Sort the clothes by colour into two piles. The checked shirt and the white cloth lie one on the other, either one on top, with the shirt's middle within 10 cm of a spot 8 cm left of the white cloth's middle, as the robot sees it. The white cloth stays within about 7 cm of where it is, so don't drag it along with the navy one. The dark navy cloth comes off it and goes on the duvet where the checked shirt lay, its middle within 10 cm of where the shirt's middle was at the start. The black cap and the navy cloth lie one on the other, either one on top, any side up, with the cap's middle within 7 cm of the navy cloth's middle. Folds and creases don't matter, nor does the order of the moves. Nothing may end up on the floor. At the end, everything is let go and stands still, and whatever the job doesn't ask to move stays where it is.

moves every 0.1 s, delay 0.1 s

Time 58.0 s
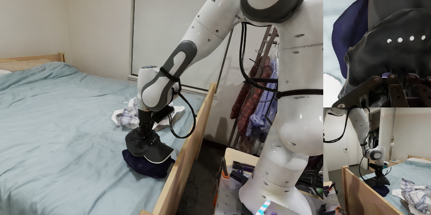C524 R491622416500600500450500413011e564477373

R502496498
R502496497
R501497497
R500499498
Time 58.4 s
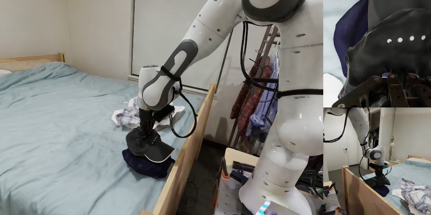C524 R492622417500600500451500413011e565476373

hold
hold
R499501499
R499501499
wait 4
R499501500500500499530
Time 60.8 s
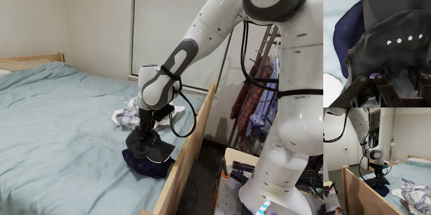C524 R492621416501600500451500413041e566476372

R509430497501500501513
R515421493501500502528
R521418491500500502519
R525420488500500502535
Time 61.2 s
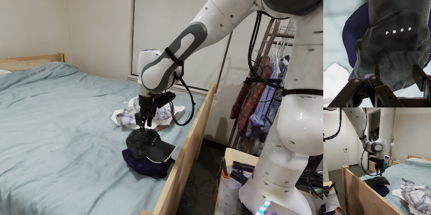C524 R492604417502600500451501413058e574471366

R527423487499500502527
R522448487499500502518
R517471489499499502509
R511491491
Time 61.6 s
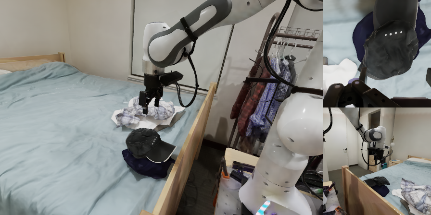C524 R496582416502600502450502413089e587466357

R508502492
R506505494
R505503494
R503501496
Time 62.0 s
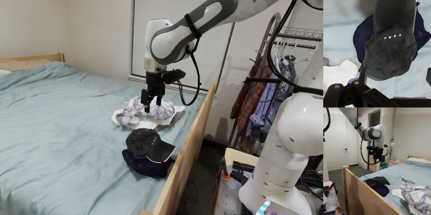C524 R498581414502600501450502413089e589466356

R502499498
R501498500
R500498501
R499499501
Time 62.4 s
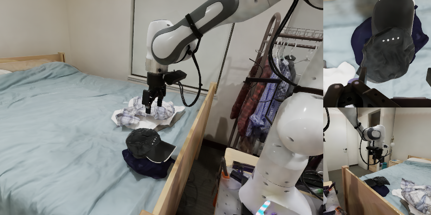C524 R499581413501600500451500413089e590466355

hold
hold
hold
hold
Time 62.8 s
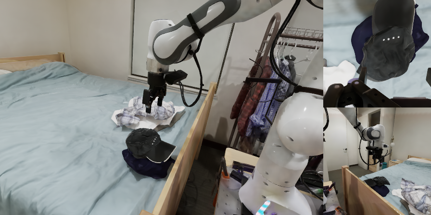C524 R499581414500600500451500413089e590465355

hold
hold
hold
hold
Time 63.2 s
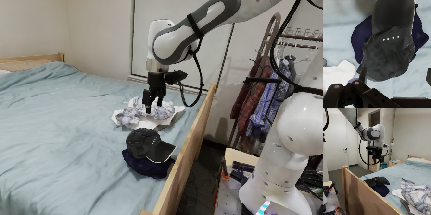C524 R499581413500600500451500413089e590465355

hold
hold
hold
hold
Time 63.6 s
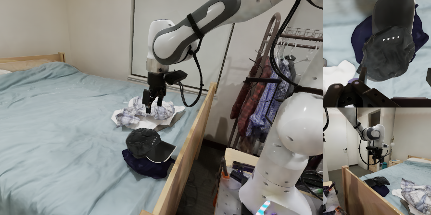C524 R499581413500600500451500413089e590465355

hold
hold
hold
hold
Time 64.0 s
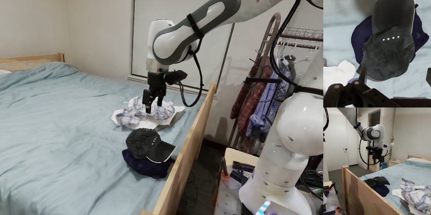C524 R499581413500600500451500413089e590465355

hold
hold
hold
hold
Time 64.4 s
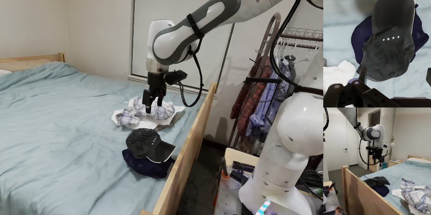C524 R499581413500600500451500413089e590465355

done
